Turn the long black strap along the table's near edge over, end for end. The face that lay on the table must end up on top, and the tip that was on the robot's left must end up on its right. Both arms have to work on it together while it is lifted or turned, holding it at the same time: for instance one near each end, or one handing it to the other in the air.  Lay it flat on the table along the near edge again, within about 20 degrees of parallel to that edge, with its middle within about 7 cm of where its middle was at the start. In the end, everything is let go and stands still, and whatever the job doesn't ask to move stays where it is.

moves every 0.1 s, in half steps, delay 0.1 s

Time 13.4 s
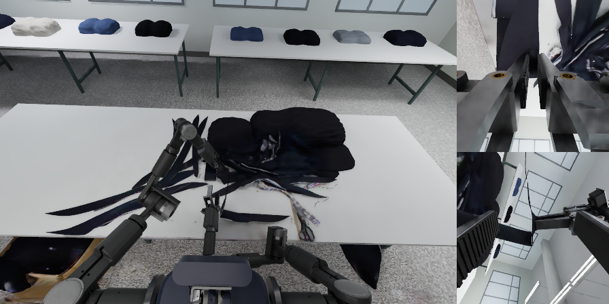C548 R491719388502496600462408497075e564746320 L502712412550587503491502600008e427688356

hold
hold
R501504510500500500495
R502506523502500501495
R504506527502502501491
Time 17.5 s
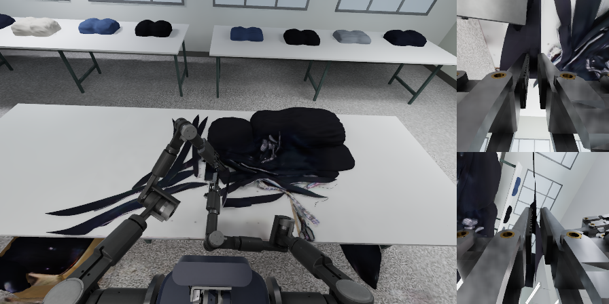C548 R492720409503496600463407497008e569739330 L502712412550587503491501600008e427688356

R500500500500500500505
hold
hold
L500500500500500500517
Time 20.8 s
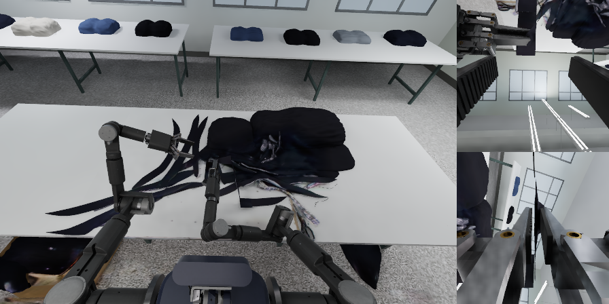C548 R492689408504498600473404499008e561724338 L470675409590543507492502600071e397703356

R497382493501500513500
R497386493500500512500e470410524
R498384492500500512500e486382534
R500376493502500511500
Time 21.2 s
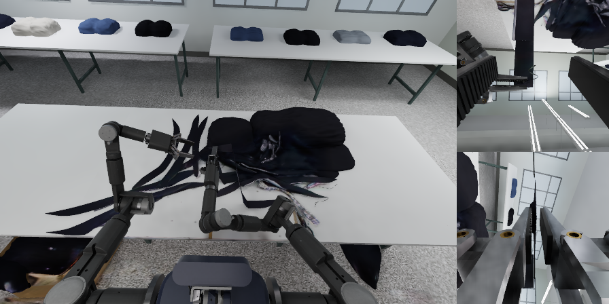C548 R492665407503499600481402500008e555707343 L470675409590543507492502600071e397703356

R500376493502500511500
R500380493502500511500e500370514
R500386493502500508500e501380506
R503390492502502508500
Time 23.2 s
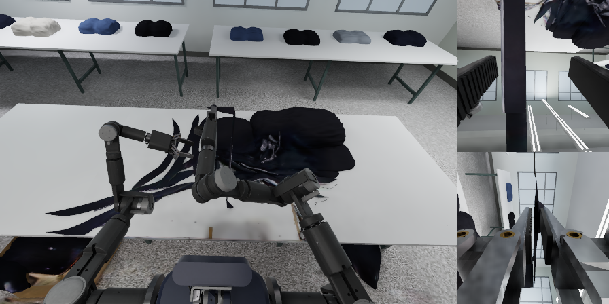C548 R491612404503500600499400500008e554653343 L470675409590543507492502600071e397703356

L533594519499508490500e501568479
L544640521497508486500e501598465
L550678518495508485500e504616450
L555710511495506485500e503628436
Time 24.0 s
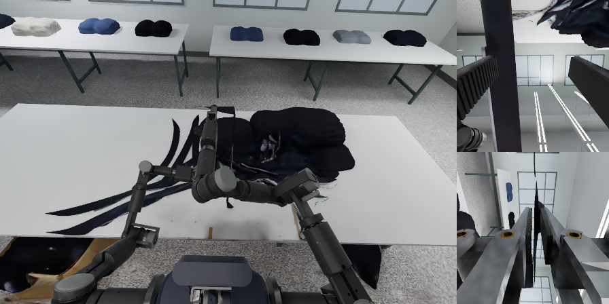C548 R491612404503500600499400500008e554653343 L488735414597524502498499600071e398741337

L531694441493494496500e503578410
L523648446495494497500e502556427
L514588464e500532455
L505536482e500512481
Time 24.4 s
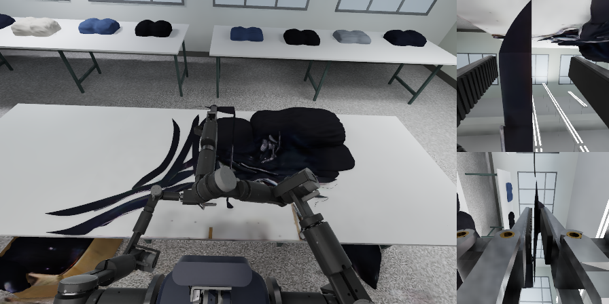C548 R491612404503500600499400500008e554653343 L495776403598520507492502600071e398758318

L500506496
hold
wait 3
L511504498
L524508496
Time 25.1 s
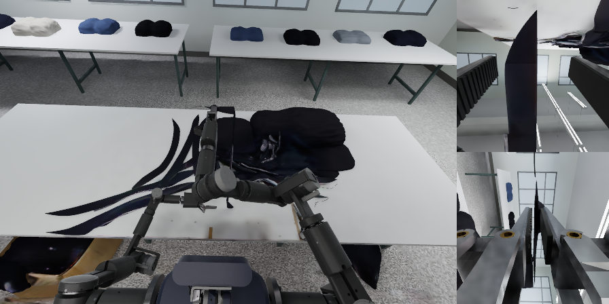C548 R491612404503500600499400500008e554653343 L495779402598520507492502600071e398759316

L528508494
L528506494
L528508494e496504495
L526508493502498501500e491504496
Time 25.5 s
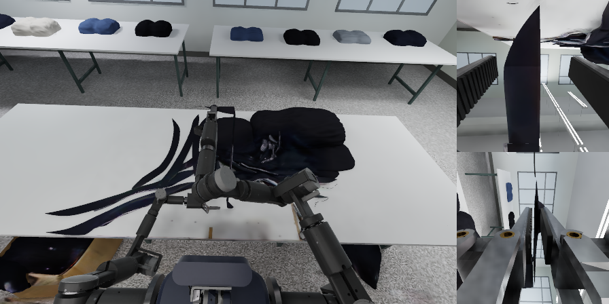C548 R491612404503500600499400500008e554653343 L502779401598519508492502600071e401760316

L523510491
L524510492
L525508495
L523506493
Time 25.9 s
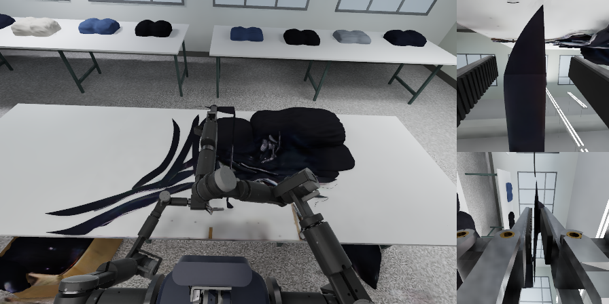C548 R491612404503500600499400500008e554653343 L506781400598520509491501600071e401761315

L520506494e493500503
L519506496e488498504
L515508495
L512504496
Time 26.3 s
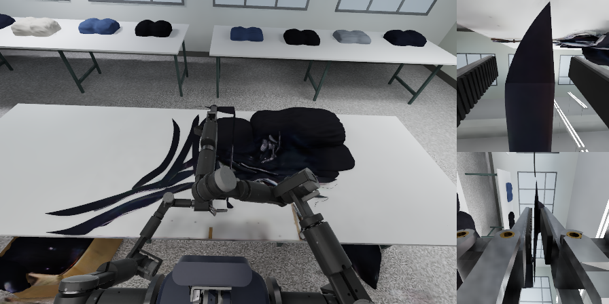C548 R491612404503500600499400500008e554653343 L511782399598519509491502600071e402760315

L511502498
L512504500
L512502500e487496509
L512502500e485494509
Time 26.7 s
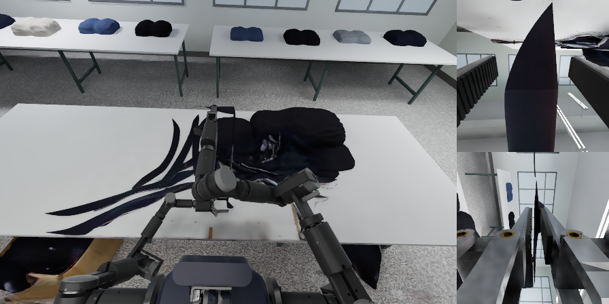C548 R491612404503500600499400500008e554653343 L514783399598519509491502600071e402760316

L507506500
L507504500
L507500500
L506500502
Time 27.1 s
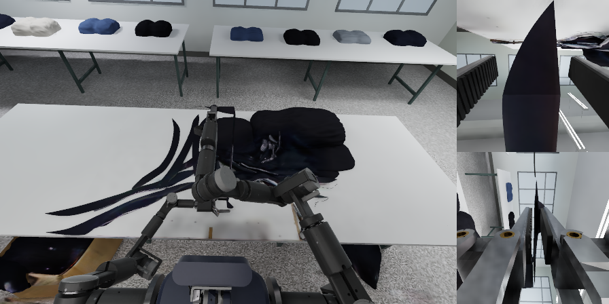C548 R491612404503500600499400500008e554653343 L515784399598520509491502600071e401759317

L506502502e487496509
L506502502e485496509
L503504499
L503502499
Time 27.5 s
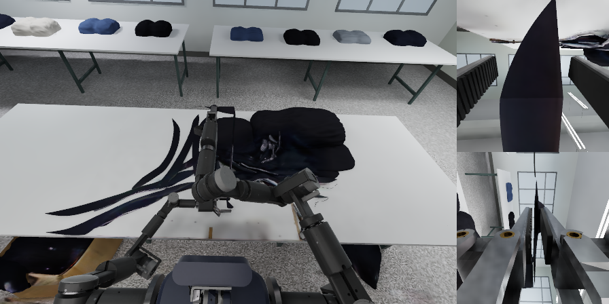C548 R491612404503500600499400500008e554653343 L517784399598519508491502600071e400759318

L504500500
L504500500
L504502500
Le487496506
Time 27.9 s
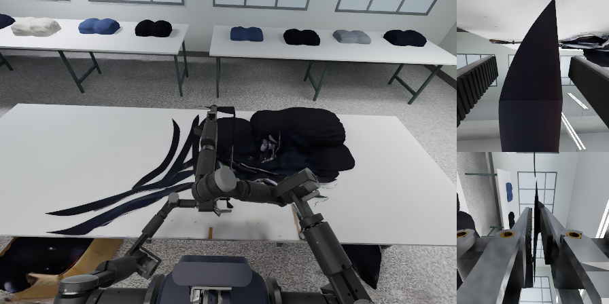C548 R491612404503500600499400500008e554653343 L517784399598520509491502600071e400758319

L504500500500500500495e486496507
L503502499500500500495
L503502499500500500495
L504502500500500500492
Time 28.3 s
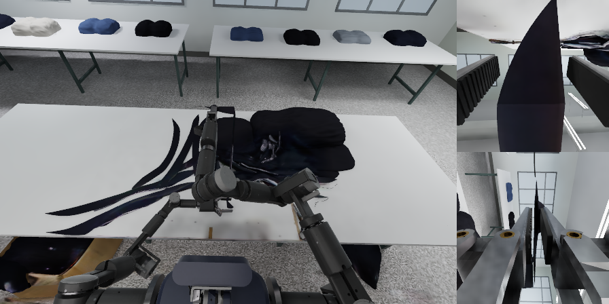C548 R491612404503500600499400500008e554653343 L518784399598520509491501600068e400758320

L504502500500500500492
L503502499500500500492
L500500500500500500492e490496505
L500500500500500500492e488496507
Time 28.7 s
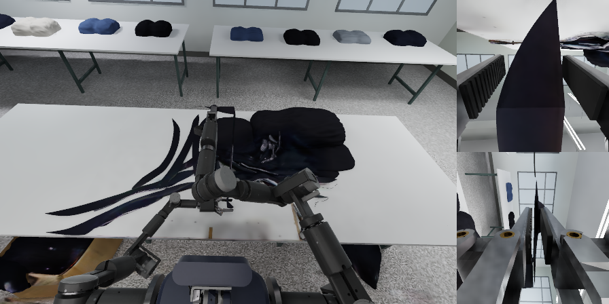C548 R491612404503500600499400500008e554653343 L519784399598519509491502600058e400758320

L500502500500500500492
L500500500500500500492
L500500500500500500492
L500500500500500500492
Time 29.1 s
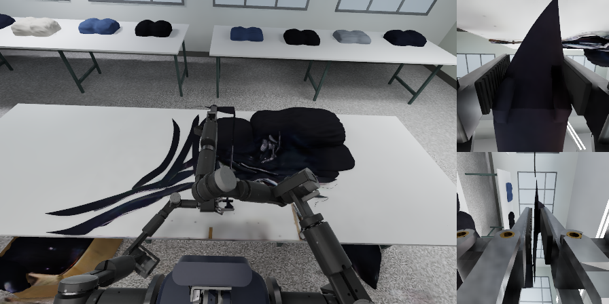C548 R491612404503500600499400500008e554653343 L519785399598519509491502600049e399757320

L500500500500500500492
L500500500500500500495
L500500500500500500506
hold
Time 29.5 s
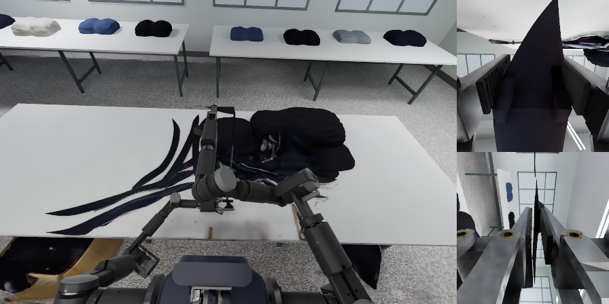C548 R491612404503500600499400500008e554653343 L519785399598519509491501600048e399757320

hold
hold
R512498500 L488498500500500504500
R521496501 L477496499500500507500
R524496503 L471496498500500507500
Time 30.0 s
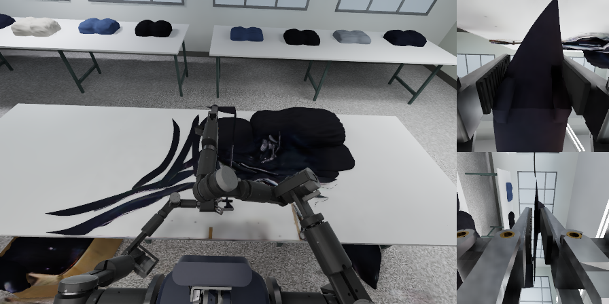C548 R493612404503500600499400500008e555653343 L518784399597521508491502600048e397757321

R526496505e536472507 L471498498499500509500
R527496503e542466505 L471498498501500510500
R532486502 L471498498502500508500
R527492503 L471498498500500507500
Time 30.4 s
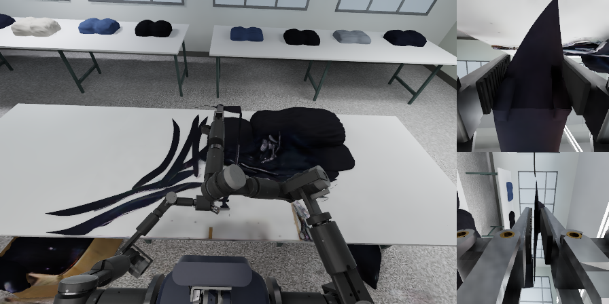C548 R498611405503501600499400501008e562649345 L512783399596527509491502600048e391756321

R524496503 L471498498500500507500
R524498503e531482503 L472496499499500509500
R525502502e536478504 L472496499499500509500
R529498502 L472494499502500508500
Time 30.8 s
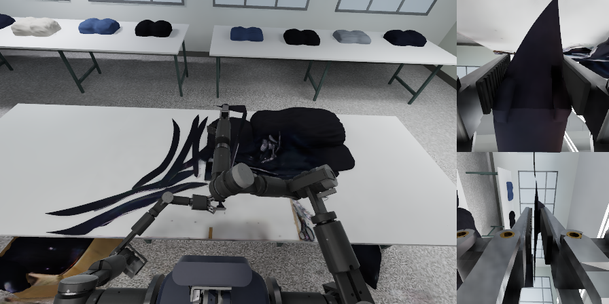C548 R503611405503501600499400501008e567648346 L506783399594533509490502599048e385755321

R527500503 L471496498499500509500
R519500503 L479498499498500506500
R518502502e525486502 L481498500501500506500
R522504502e531484501 L475496498500500507500
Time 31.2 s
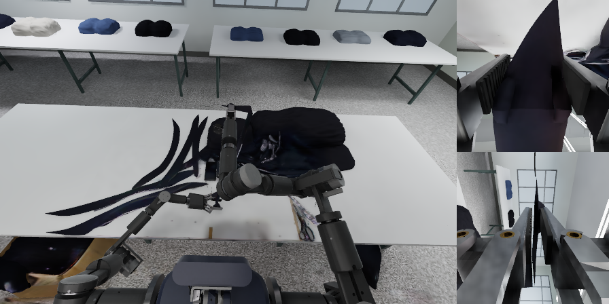C548 R507611405503501600499400501008e572646347 L501782399592538509490502599048e380754322

R528498504 L471496498499500509500
R527500503 L471496498501500510500
R518502502 L479498499500500507500
R511508502 L482496498500502507500
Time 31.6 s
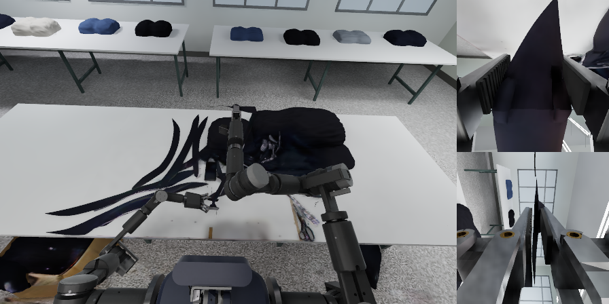C548 R511612406503501600499400501008e577645348 L496781398590543509490502599048e376752322

R509516501e519492500 L475496498499502509500
R510520499501500503500e522490500 L471494500500500512500
R513516501 L471496500500500512500
R511518502 L471494498501500510500
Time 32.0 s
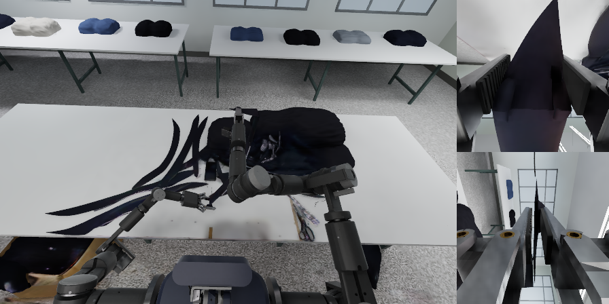C548 R514615406503501600500400501008e581644348 L491781398587549508490502599048e373749324

R509520501 L471494498501500510500
R509520501 L471496498500500512500
R509524501e516496501 L476496501498500511500
R506528502499500502500e517494499 L477496499499500509500
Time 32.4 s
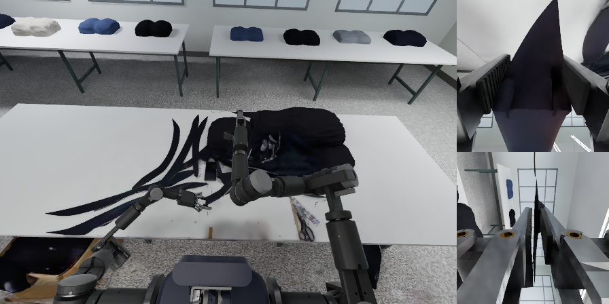C548 R516619406503500600501400500008e583646349 L484780397582557507490502599048e368746326

R506526502 L479494499501500510500
R506526499 L478496498501500510500
R504528500501500503500 L479496499499500509500
R504528500 L478496500499500509500
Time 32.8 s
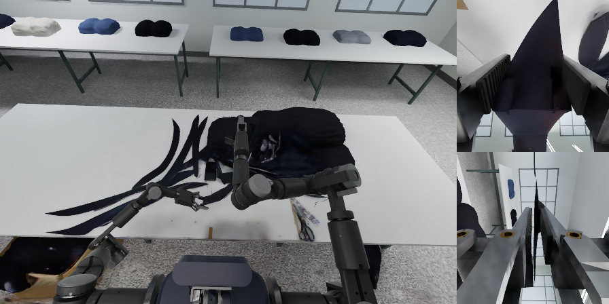C548 R517625406503500600502400500008e586647350 L480779397578562507490502599048e366743327

R504530500e510498499 L478494500500500507500
R504530500e511492498 L478496498499500509500
R507526500500502500500 L479498499499500509500
R504526500 L481498500502500508500
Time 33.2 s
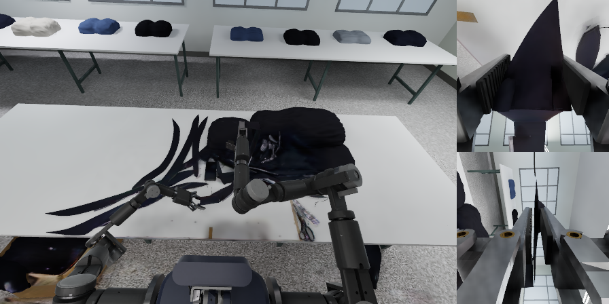C548 R518631406503501600503400500008e588648350 L475778396574567506490502599048e363740329

R500528500499500502500 L479498499499500509500
R503530499 L481498497499502509500
R503530499499500502500e511496498 L480496501500500507500
R503530499e511490498 L479498499499500509500
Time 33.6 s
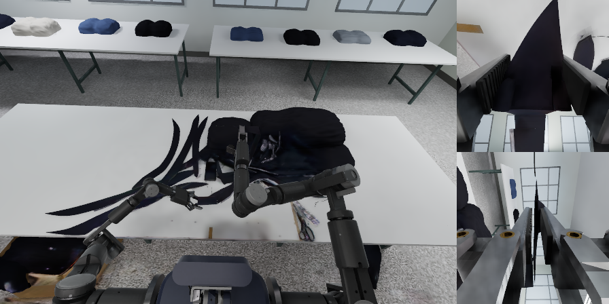C548 R518637406504501600505400501008e589651351 L471778396569572506490502599048e362737331

R504526500502500501500 L479498499499500509500
R503528499 L481496500500500507500
R502520501 L488498500
R502518501499500502500e505488496 L487500499500500507500e490482508
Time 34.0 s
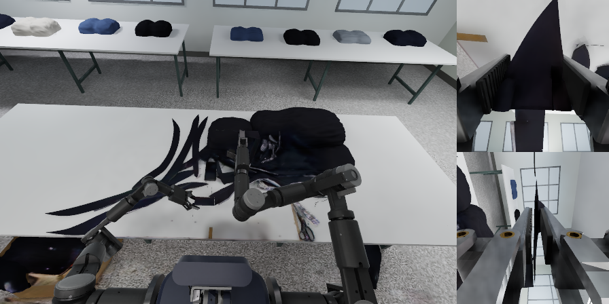C548 R519642406503501600506400501008e590651351 L467778396565576505490501599048e360734332

R503524499e508486495 L478500498499500509500e489478510
R506524499 L474498500499500509500
R504528498501500503500 L477500499499500509500
R503530499 L477500499501500510500
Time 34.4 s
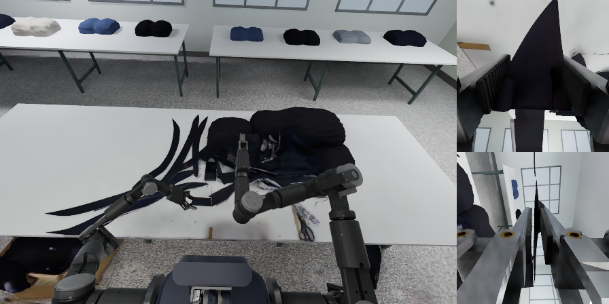C548 R520647406504501600507400501008e591650351 L462778395560580505490502599048e358731333

R503530499e504494498 L477500499499500509500
R503530499499500502500e505488496 L475498498499500509500
R503526499 L475498498499500509500
R503516499 L486500500
